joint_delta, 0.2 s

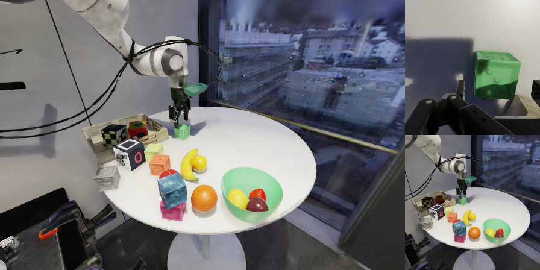R joints 3 37 13 -91 -9 127 -90, 675 163 73, 0 0 -100, -94 -35 0, 79. Camera 255 -418 399, 60 63 -48, 72 -69 -1

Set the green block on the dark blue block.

R504506494497502510538501
